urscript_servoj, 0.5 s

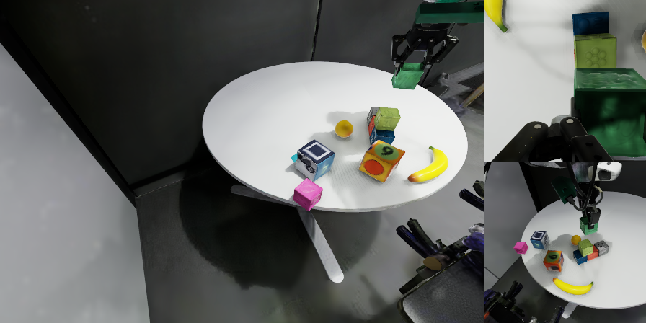R joints 0 22 -14 -118 7 140 27, 577 -143 226, 0 0 -100, 71 70 0, 48. Camera 217 516 524, 66 -24 -71, -42 -90 -8
servoj([-0.0056, 0.3907, -0.2403, -2.0620, 0.1305, 2.4408, 0.4690])
rq_move(116)

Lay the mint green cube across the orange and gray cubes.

servoj([-0.0944, 0.6175, -0.1913, -1.8400, 0.1519, 2.4384, 0.3576])
rq_move(232)
